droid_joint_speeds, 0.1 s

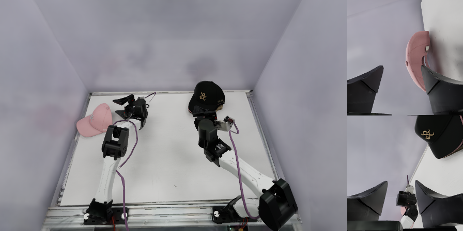R joints 33 77 54 11 42 80, 407 -144 278, 97 -16 -17, -21 -29 -93, 60. L joints -15 151 107 32 -71 91, 588 327 100, 55 83 -7, -21 6 -98, 79. Camera -92 -18 985, 56 0 -83, -2 -100 -1

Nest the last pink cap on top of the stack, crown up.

[0.00, 0.00, 0.00, 0.00, 0.00, 0.00, 0.33, 0.00, 0.02, 0.03, 0.03, -0.01, 0.02, 0.10]
